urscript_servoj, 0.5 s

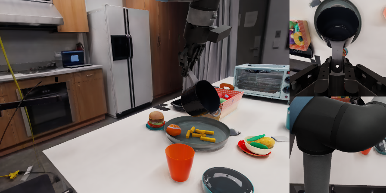R joints -196 -76 86 -102 -66 64, 640 58 272, 14 38 -91, -97 -14 -21, 22. Camera 154 -330 356, 59 76 -27, 78 -62 -5
servoj([-3.4221, -1.3180, 1.4993, -1.7841, -1.1547, 1.1159])
rq_move(188)

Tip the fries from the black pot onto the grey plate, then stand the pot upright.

servoj([-3.4043, -1.3269, 1.4879, -1.7909, -1.1953, 1.1331])
rq_move(254)
